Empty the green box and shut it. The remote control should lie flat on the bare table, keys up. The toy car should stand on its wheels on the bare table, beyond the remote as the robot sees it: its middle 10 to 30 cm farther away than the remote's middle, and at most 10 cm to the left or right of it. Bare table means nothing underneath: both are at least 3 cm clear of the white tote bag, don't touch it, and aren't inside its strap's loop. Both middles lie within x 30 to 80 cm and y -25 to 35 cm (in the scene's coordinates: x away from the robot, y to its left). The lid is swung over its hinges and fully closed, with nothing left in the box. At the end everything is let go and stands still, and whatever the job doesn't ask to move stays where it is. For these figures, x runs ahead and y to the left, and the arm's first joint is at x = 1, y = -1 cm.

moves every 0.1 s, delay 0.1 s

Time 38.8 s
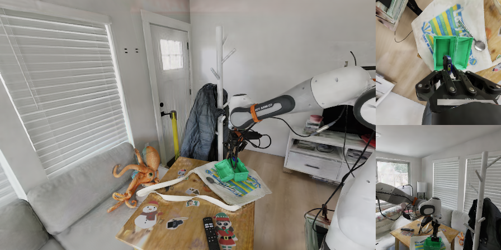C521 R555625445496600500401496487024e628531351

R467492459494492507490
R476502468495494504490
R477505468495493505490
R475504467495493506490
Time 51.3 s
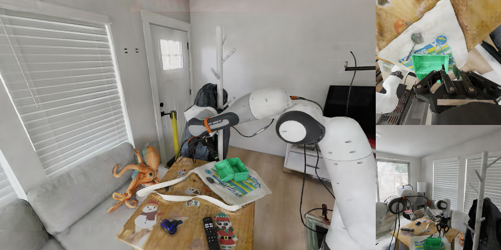C521 R535636454542591495493508599031e591549376

hold
hold
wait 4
R501503499501499493493
R501507500502499485493
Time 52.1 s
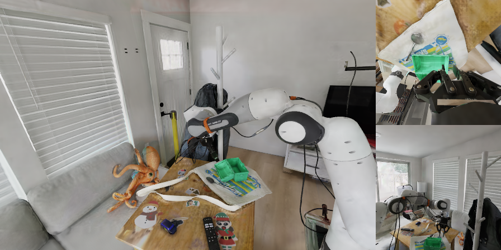C521 R535636454542590495493508599031e589550376

R501511502503499479494
R498514505504499476500
R497516507505499475500
R497515510505499474500
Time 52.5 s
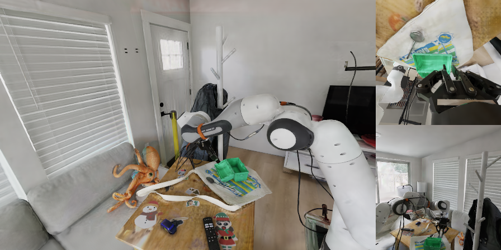C521 R536638452558581496494509599024e583556378

R499513510504499480500
R501511511503499486500
R502509510502500492500
R505510509502500496500
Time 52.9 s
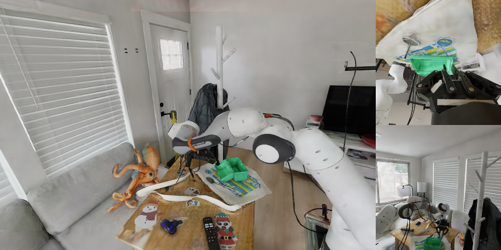C521 R536641452574568499495507600024e573567380

R507512509
R508514508
R508515506
R507514505
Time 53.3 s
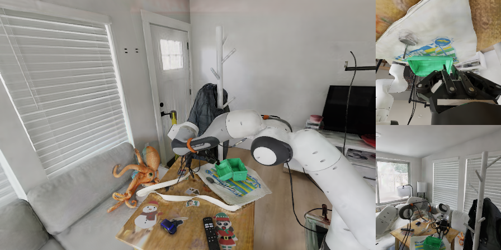C521 R537641453575566499496506600024e572569380

R506514505
R505514504
R504511505
R503506505
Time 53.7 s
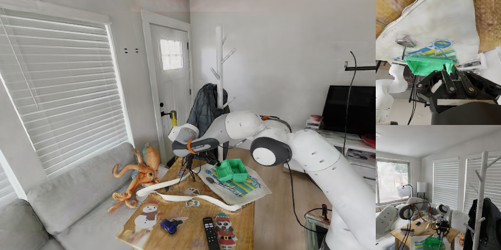C521 R538644453576565499496506600024e572569380

R502501504
R501498502
R500497500
R500496498
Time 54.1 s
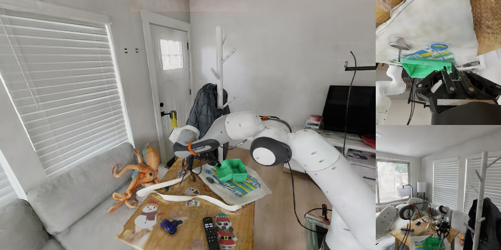C521 R539646455576565500495505600024e572569381

R500497498
R500497497
R500499498
hold
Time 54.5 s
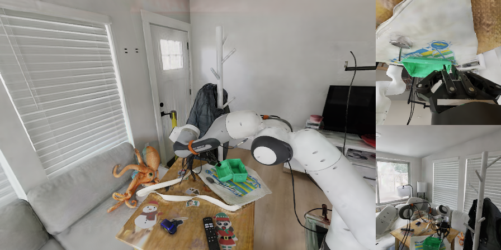C521 R539645454575566500495505600024e572568380

hold
hold
hold
R500501501500500500476
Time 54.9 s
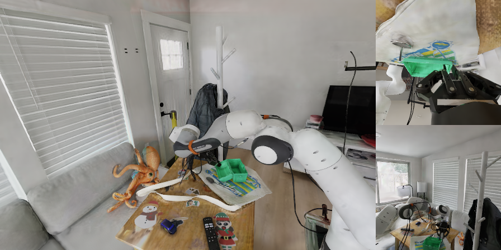C521 R539645454575566500495505600024e573568380

R500500501500500500476
R499500500500500500479
R499500500500500500490
R499500500500500500493
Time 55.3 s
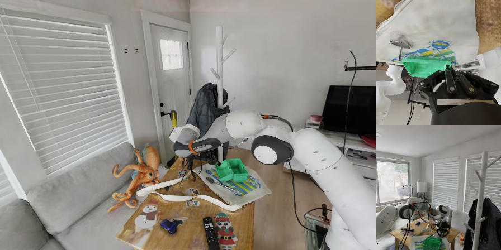C521 R539645454575566500495505600007e573568380

R499500500500500500494
R499500500500500500494
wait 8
R498497500499500508494
R496494500498500517494
R495491499497500524494
R497489496495500529494
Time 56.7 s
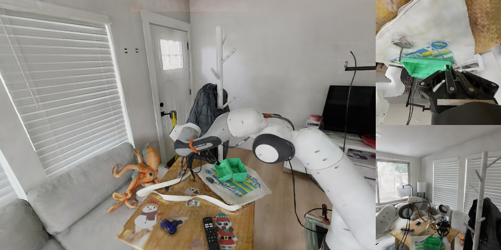C521 R537644455571571501494504600007e575565380

R500488494494500530494
R503488491494500530494
R505489489494499530494
R506490487494499530494
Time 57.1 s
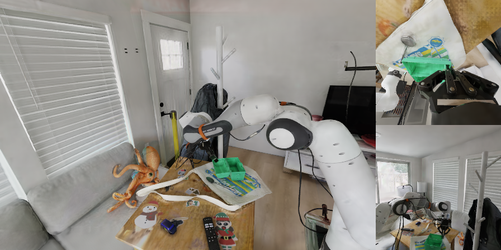C521 R534640457548588499494505600007e586553378

R506491487494498530494
R507491487494498530494
R508492487494498530494
R508492487494498529494
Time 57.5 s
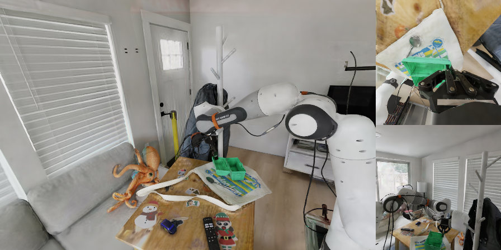C521 R534636457521598496491506599007e599543373

R509493488495499529494
R509493489495499529494
R509493490495499530494
R510494491495499530494
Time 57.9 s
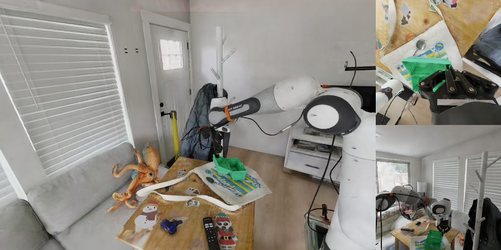C521 R534633456492599491489508599007e610537368

R511494493496499529494
R512494494497499529494
R513495495497499529494
R513495496497499529494
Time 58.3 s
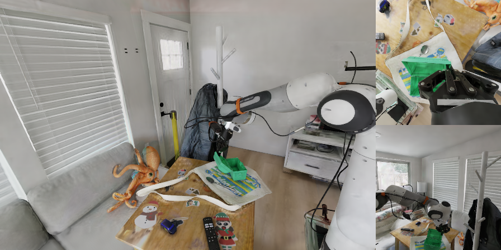C521 R536630455464592487486508599007e617534364

R514496497497500529494
R514496498498500528494
R514497498498500528494
R515498498498499528494
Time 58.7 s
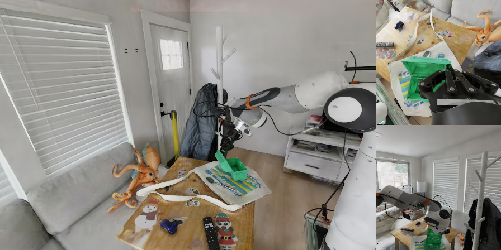C521 R538627455441580485485508599006e622533362

R515499498497498529494
R516499498497498529494
R515500499497498529494
R514501501497498529494
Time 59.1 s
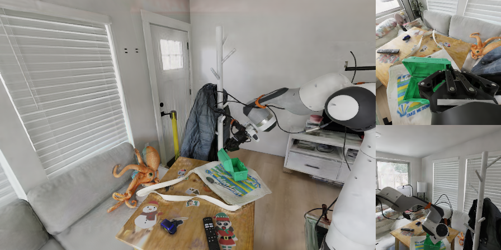C521 R541625455420557483483505598006e624533363

R513502502497499529494
R513503503497499530494
R513503504497499530494
R513504505498499530494
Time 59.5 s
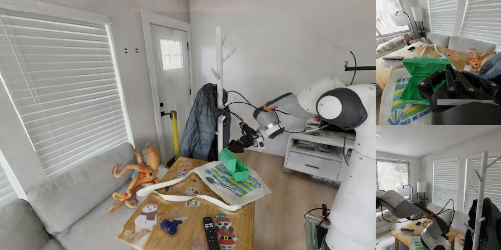C521 R545624454407531481481504598007e624535369

R510504506499500521494
R509505507499500520494
R509505507499500520494
R509505507500500518494
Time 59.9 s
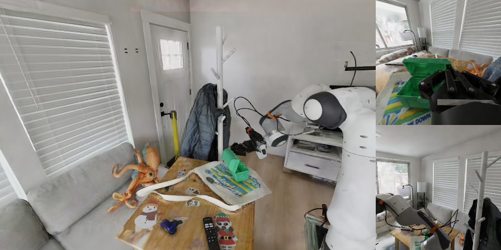C521 R548624454403509479480503598006e622539378

R511505509499501520494
R512505511499501522494
R511505511500501520494
R508504512501501514494
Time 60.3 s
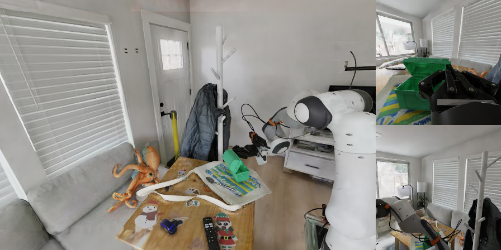C521 R549624453402493480479502598006e620542385

R505503512501501508494
R503503512502501504494
R503502512503501502494
R503502511503501502494
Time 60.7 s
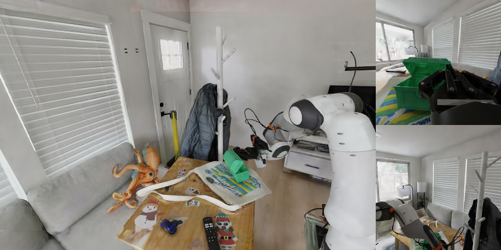C521 R550625453404482479479501598006e619546390

R503502511502501502494
R503502508
R502501504
R501501502
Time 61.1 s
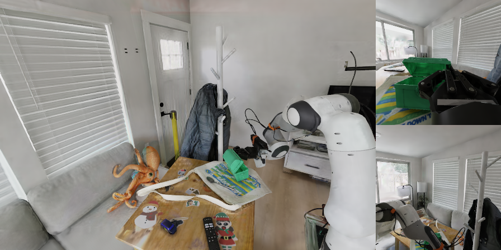C521 R551625455404481480479499598006e619548392

hold
hold
hold
R505503501501501496540
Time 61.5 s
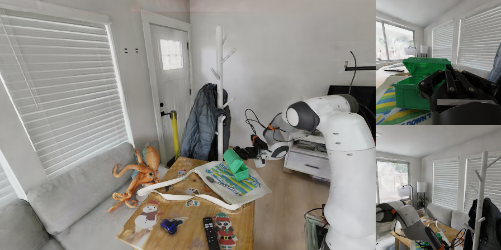C521 R551625456404481480479499598006e619548393

R510506501501501493540
R515508501501500490540
R517506498501499489532
R517505496501498487522
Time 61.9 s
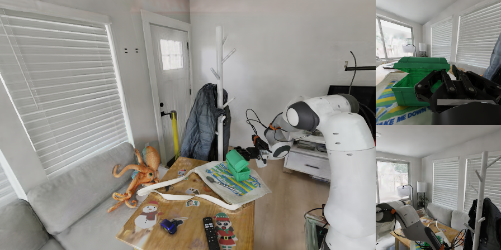C521 R554628458403485481481499598033e619548393

R517503495501498485513
R517502494501498483500
R517501494500498482500
R518498494500499483500
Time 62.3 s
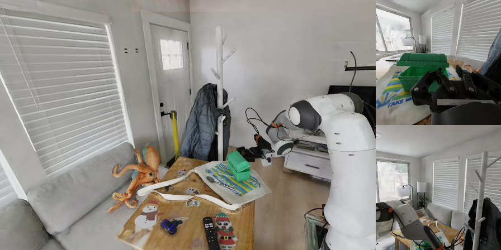C521 R560633459402499481481498598050e621546391

R518495494500499484500
R520492493499499485500
R521490493499499485500
R523483493499499481500
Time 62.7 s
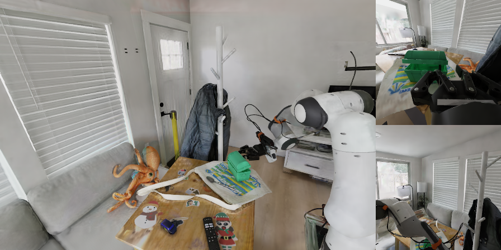C521 R566634460403512481481499598050e623543386

R524474494500500478500
R522464494501500474500
R521456494502500473500
R520452493502500472500
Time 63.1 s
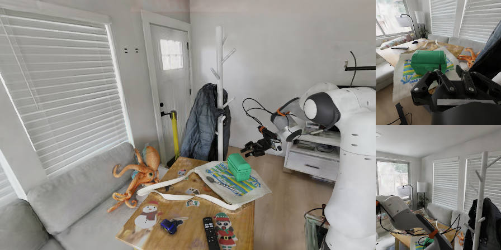C521 R575631461408533480480502598050e627538378

R520452492502501472500
R514465492501502480500
R506478492500502488500
R501491492499502494500
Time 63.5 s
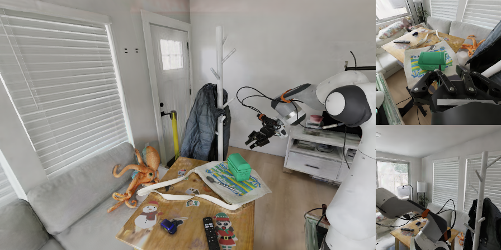C521 R580619461418554481480504598050e631533365

R499501492499501496500
R498503492499501497500
R498502492499501497500
R498500492
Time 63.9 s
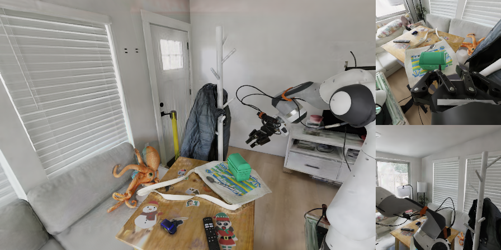C521 R581618461419556482481504598050e632533362

R499497493
R500495495
R501495497
R501497498
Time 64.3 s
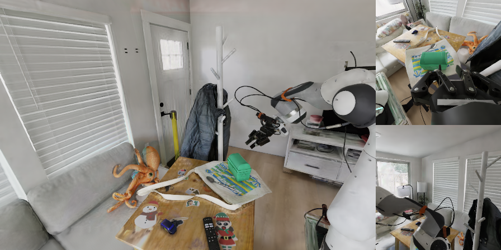C521 R580618459420558482482505598050e633532361

hold
hold
R501502502
R501502502
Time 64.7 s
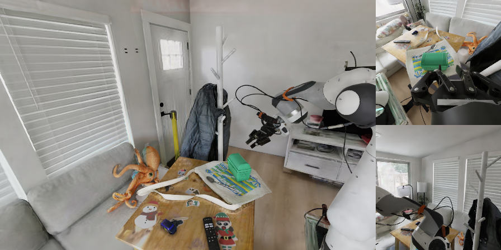C521 R580617459420557483482505598050e634532359

R500501502
R500501502
R500501502
R500501502
R500501502
R500501502
R500501502
R500501502
R500500502
R500499502
R499499502
